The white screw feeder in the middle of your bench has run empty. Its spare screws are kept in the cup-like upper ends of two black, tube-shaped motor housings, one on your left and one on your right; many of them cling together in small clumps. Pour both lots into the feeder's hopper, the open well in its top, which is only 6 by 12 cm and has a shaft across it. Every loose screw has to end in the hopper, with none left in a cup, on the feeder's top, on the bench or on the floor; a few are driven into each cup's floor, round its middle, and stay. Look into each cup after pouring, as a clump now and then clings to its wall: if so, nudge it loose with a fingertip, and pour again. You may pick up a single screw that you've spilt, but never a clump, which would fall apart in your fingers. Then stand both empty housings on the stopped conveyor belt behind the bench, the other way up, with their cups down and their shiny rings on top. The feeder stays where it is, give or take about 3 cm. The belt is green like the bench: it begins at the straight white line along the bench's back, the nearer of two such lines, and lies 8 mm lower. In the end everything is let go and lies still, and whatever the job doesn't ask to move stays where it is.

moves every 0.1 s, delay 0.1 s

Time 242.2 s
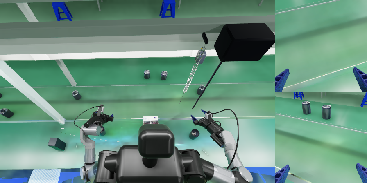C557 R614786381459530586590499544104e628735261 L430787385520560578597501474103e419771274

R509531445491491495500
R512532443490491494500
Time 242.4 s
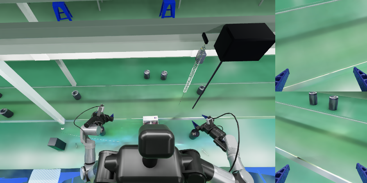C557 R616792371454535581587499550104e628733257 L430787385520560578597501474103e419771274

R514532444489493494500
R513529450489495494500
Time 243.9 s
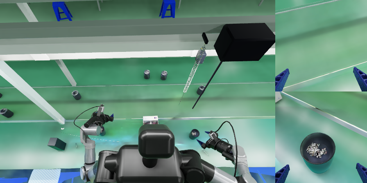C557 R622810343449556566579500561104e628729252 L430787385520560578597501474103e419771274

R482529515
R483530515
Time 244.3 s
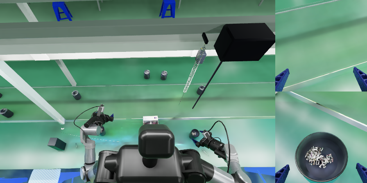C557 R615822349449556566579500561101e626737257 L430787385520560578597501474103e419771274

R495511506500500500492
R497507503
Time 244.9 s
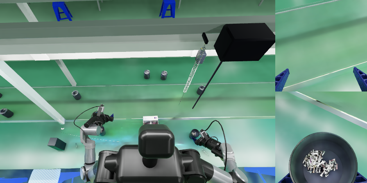C557 R613826351449556565579500561069e625741259 L430787385520560578597501474103e419771274

R500501500500501500479
R500501500500501500479
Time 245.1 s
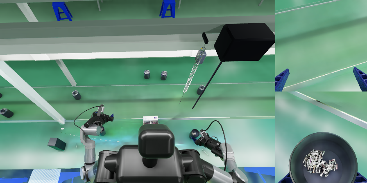C557 R613826351449556565579500561069e625741259 L430787385520560578597501474103e419771274

hold
hold
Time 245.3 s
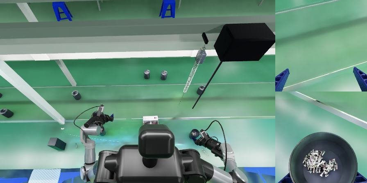C557 R613826351450556566579500561069e625741259 L430787385520560578597501474103e419771274

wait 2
R500496500 L504499498501502498500
R500491500 L508498496501505497500
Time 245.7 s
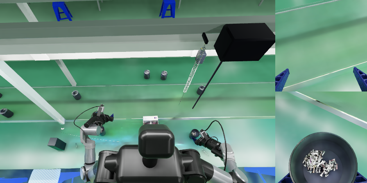C557 R613826351450556566579500561069e625741259 L430786385521559578596500473103e419771274

R493481503499502503490 L516496491502509493500
R486473506498504506490 L524492488503514489500
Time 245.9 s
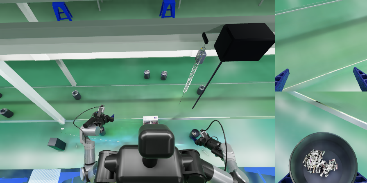C557 R613824351450556566580501560069e626739258 L433786384528557577595497468103e419771273

R472467510497506511490 L529491484503517487500
R462465513496509515490 L533490483504519485500
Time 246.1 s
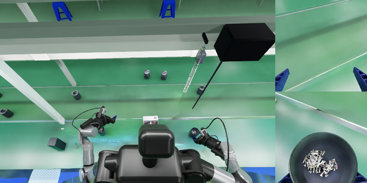C557 R609818352450555567582507556069e627734257 L440783381543552574589490456103e418770271

R453466515495511518490 L535491482503519485500
R449467515494512519490 L536491481502519485500
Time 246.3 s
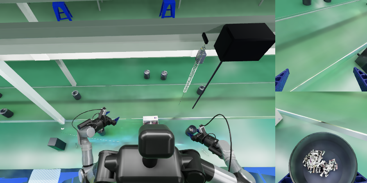C557 R601811355449552569585519549069e629730256 L448781377559544568580482443103e418770271

R446467515494512520490 L542489481499517489500
R446468515493512520490 L546489480496514492500
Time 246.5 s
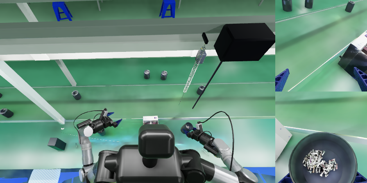C557 R591804359449548572586533538069e630726257 L456779373571537560569475432103e419770272

R446468515493513520490 L553485477492512497500
R446467515494512520490 L556486475489510500500
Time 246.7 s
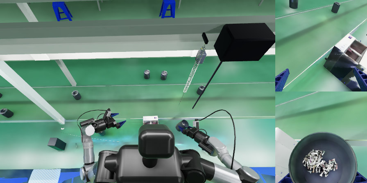C557 R581798362450545574584548527069e631724259 L466776369578536551562469428103e419771274

R445467514494512520490 L551486477491510502500
R447467515494512520490 L544488479491508502500
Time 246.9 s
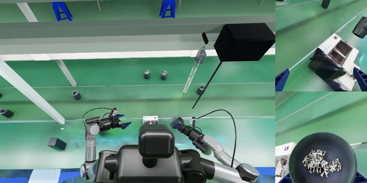C557 R570791365452542577578561515069e632723262 L478774364581539543557462427103e419771277

R443472510492509519490 L530491486495505502500
R443478507490506517490 L519494491498504502500
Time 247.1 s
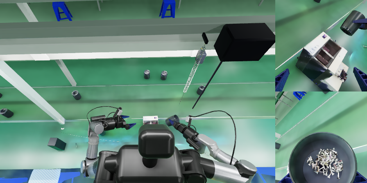C557 R560785368454540579569572504069e632725267 L486771361583543536554458427103e419770281

R440488499487502515490 L508498496
R438495494485498515490 L503499499
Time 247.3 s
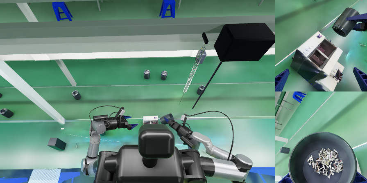C557 R548782368453542577560580494069e632728275 L489770360583544534553457426103e419770283

R436500489484496514490
R437503488483495513490
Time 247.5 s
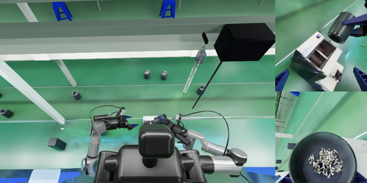C557 R536782366447546571552584484069e630732284 L489770360583544534552458426103e419770283

R444503489485494512490
R454503492488495509490
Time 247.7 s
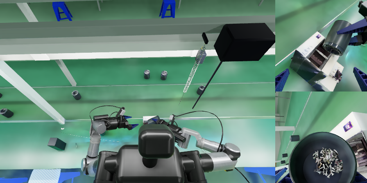C557 R523783363440550563545586474069e627737292 L489770360583544534552458426103e419770283

R469503495491498506490
R480500497495498504490
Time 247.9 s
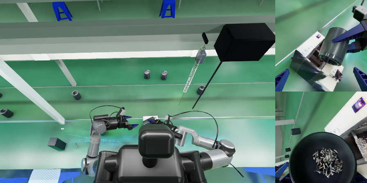C557 R515784361436552557541586468069e624741297 L489770360583544534552458426103e419770284

R491500499498499502490
R497499500
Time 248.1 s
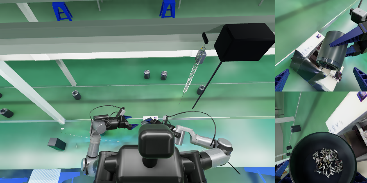C557 R512784360434552555539585466069e622742299 L489770360583544534552458426103e419770284

hold
hold
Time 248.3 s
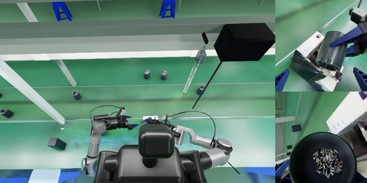C557 R511784360434552555539586466069e622742300 L489770360583544534552458426103e419770284

hold
R500500501499501502490
R501500501498501504490
R502500503496503509490
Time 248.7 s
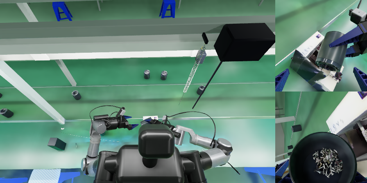C557 R511784360433551554537586465069e622742299 L489770360583544534552458426103e419770284

R504500504495504513490
R506501504493505516490
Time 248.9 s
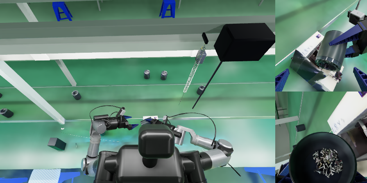C557 R511784361430547554530587462069e623743297 L489770360583544534552458426103e419770284

R506501505492506517490
R507501506492506517490
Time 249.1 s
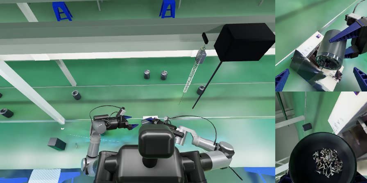C557 R512784362427542554518588456069e624743294 L489770360583544534552458426103e419770284

R506500506492506518490
R506501505493505517490
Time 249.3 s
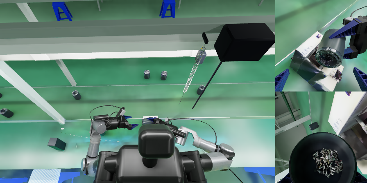C557 R513783363424535555504587450069e624744291 L489770360583544534552458426103e419770284

R506500503494504515490
R506501502495504513490
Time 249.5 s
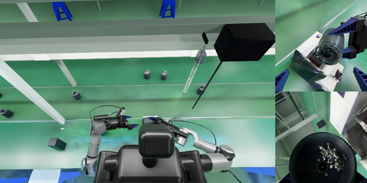C557 R514783364422529556492584446069e624745289 L489770360583544534552458426103e419770284

R506500502495503513490
R505500501495502513490
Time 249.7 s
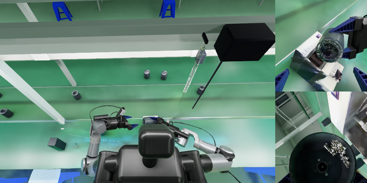C557 R515783364421523557483581443069e624745289 L489770360583544534552458426103e419770284

R506500502496502512490
R506499502495502512490
